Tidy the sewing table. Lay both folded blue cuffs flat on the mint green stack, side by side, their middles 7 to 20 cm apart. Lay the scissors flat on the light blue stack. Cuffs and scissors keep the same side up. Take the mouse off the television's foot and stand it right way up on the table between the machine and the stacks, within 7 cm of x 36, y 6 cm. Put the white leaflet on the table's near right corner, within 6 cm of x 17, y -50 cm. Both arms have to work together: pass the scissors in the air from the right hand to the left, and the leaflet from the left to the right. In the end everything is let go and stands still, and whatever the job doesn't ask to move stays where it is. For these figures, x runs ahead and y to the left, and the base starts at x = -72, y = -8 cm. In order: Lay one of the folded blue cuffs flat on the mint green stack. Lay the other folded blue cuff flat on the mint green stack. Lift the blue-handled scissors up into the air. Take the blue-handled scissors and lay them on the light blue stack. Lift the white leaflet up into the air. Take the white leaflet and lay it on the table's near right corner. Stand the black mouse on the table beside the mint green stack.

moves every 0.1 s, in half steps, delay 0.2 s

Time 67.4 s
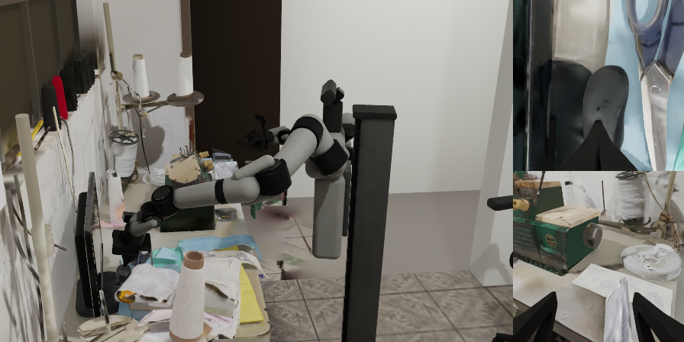C520 R486669804418507444443500582061e585666762 L406692595467590527592524530000e508619575

L495482505509504495500
L495484505506502499500
L494484501
L494482501
L494482503
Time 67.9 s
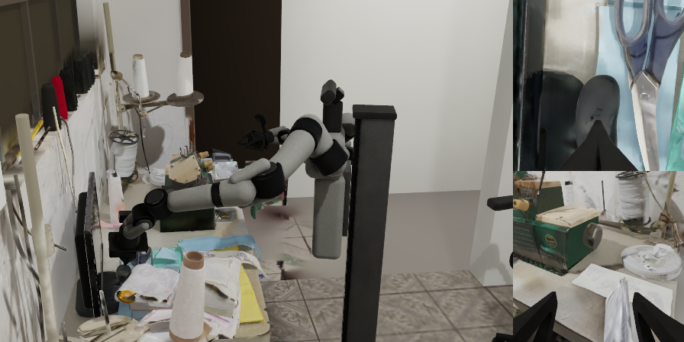C520 R486669804418507444443500582061e585666762 L406692596475590537595514529000e506621577

L494482501
L496484501
L498488500
L498492500
L498494500
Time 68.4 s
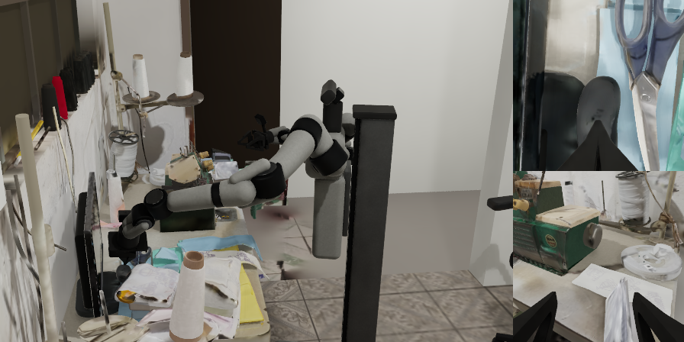C520 R486669804418507444443500582061e585666762 L406691596475589537595514529000e506621577

hold
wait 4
L500498498500500500540
L500500498500500500540
L500500500500500500540
L502502500500500500531
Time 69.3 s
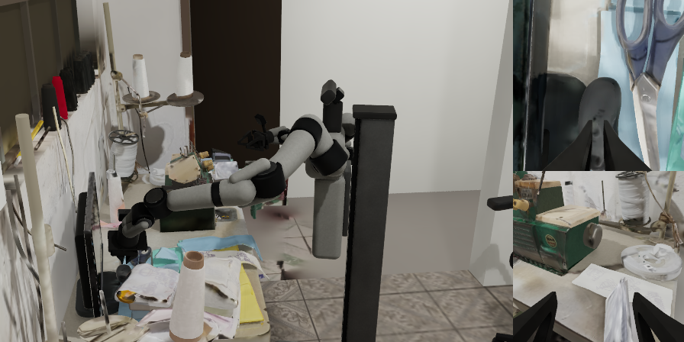C520 R486669804418507444443500582061e585666762 L406691597475589538595514529019e506621577

L500504500498506502518
L498508502499510506507
L496510501497514509500
L498518498497514507500
L495518497497512509500
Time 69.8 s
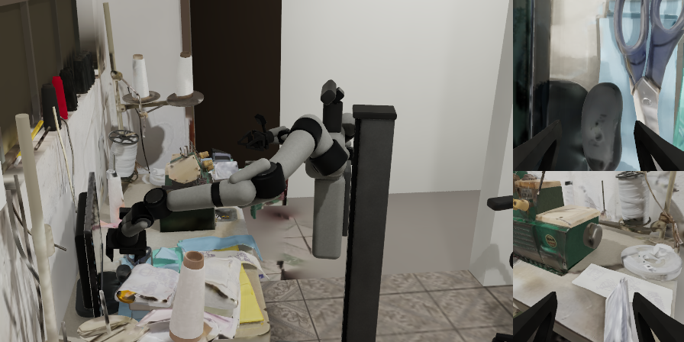C520 R486669804418507444443500582061e585666762 L405690598474588539596517524059e506622577

L494518503497514509500
L496526503497510507500
L496534501
L498534500
L498528500
